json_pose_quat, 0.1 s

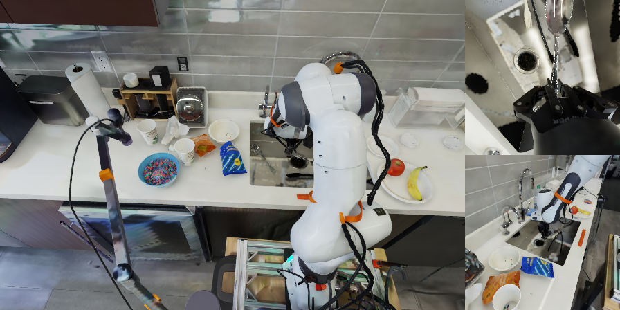R 538 30 148, -3 -7 -100, -93 37 0, 22. Camera -267 249 1131, 62 5 -78, 8 -100 0
{"arm": {"position": [0.538, 0.030, 0.148], "rotation": [0.033, 0.560, -0.827, 0.023], "gripper": 0.022}}

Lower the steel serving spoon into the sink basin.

{"arm": {"position": [0.561, -0.010, 0.121], "rotation": [0.027, 0.600, -0.799, 0.025], "gripper": 0.000}}
